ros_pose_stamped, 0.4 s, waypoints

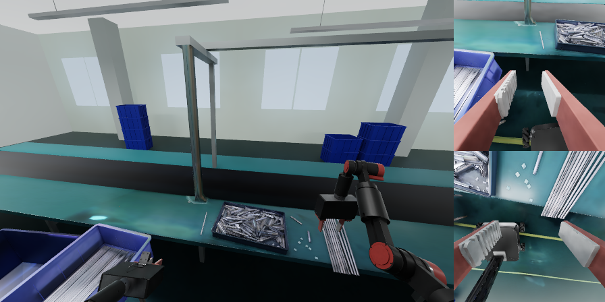R 592 -441 227, 0 1 -100, 0 -100 -1, 70. L 469 263 191, 78 -8 -61, -10 -99 1, 30. Base. Head 0 21. Camera 91 -1 774, 93 0 -36, 0 -100 0
right_pose: {position: {x: 0.5923, y: -0.4407, z: 0.2268}, orientation: {x: -1.000, y: 0.000, z: 0.002, w: 0.003}}
right_gripper: {position: 0.0700}
left_pose: {position: {x: 0.4688, y: 0.2633, z: 0.1909}, orientation: {x: 0.897, y: -0.044, z: 0.438, w: 0.026}}
left_gripper: {position: 0.0302}
base: {forward: 0.0000, left: 0.0000, turn_left: 0.000}
head: {pan: 0.000, tilt: 0.362}

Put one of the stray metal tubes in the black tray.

right_pose: {position: {x: 0.5924, y: -0.4400, z: 0.2269}, orientation: {x: -1.000, y: 0.000, z: 0.002, w: 0.003}}
left_pose: {position: {x: 0.4689, y: 0.2634, z: 0.1912}, orientation: {x: 0.898, y: -0.045, z: 0.436, w: 0.025}}
left_gripper: {position: 0.0297}
base: {forward: 0.0162, left: -0.0107, turn_left: 0.016}
